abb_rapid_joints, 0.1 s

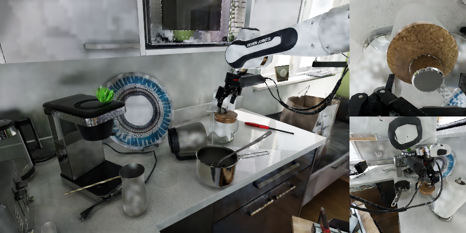R joints -20 4 -22 -102 7 120 -16, 501 -410 251, 22 -11 -97, 47 88 1, 87. Camera 321 526 559, 40 -84 -37, -90 -43 -1
MoveAbsJ [-19.6,4.1,-21.8,-102.0,6.6,120.2,-16.4], vmax, fine, tool0;
g_MoveTo 86.9;

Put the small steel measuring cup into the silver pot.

MoveAbsJ [-19.4,4.8,-21.6,-103.4,7.0,123.1,-16.6], vmax, fine, tool0;
